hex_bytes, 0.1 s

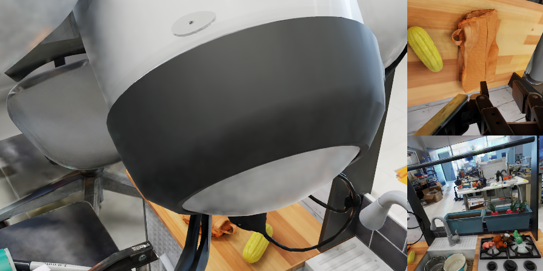R 61 557 686, -10 82 57, -63 -49 60, 36. Camera 706, 0 58 82, 100 0 0

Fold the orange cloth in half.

8027FE7FC80080080098F
